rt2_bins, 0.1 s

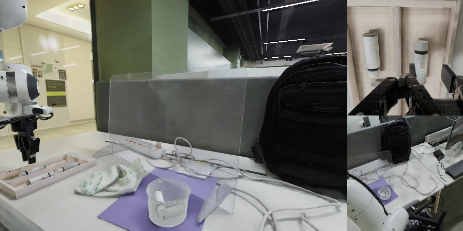R 378 428 66, 1 -1 -100, 1 100 -1, 42. Camera 83 -337 327, 88 45 -14, 46 -89 1

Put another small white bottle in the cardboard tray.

0 127 123 143 128 128 128 134
